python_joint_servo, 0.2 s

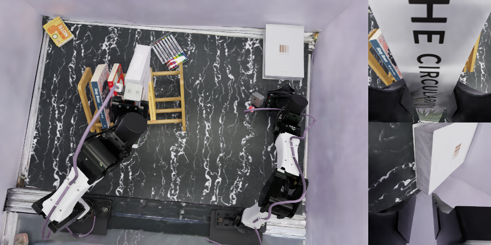R joints -15 114 70 4 -18 -103, 521 -430 80, 78 9 -62, 62 7 78, 25. L joints -42 104 133 -73 -31 -23, 355 91 362, 80 -2 -60, -7 -100 -6, 40. Camera 212 -69 1231, 13 1 -99, 8 -100 0
right.servo_j([-0.270, 1.991, 1.214, 0.068, -0.308, -1.803])
right.gripper.move(0.025)
left.servo_j([-0.725, 1.816, 2.321, -1.279, -0.541, -0.397])
left.gripper.move(0.040)

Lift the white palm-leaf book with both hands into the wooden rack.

right.servo_j([-0.268, 1.990, 1.220, 0.062, -0.306, -1.803])
right.gripper.move(0.024)
left.servo_j([-0.632, 1.873, 2.309, -1.341, -0.497, -0.517])
left.gripper.move(0.000)
